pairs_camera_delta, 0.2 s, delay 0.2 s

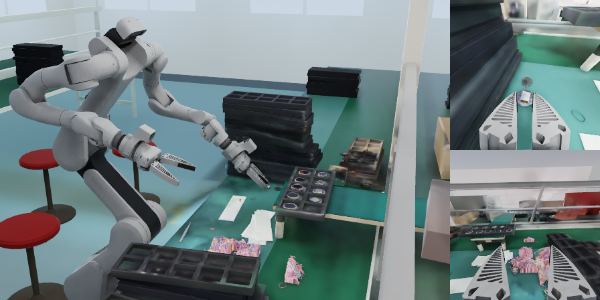R -133 83 1610, 88 44 -19, -35 33 -88, 119. L 177 150 2169, 70 71 13, -17 34 -93, 41. Camera 903, 0 -94 -34

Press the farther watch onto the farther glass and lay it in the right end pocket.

L: rotation rx=+0.0 ry=-0.1 rz=+0.0 grip=-7
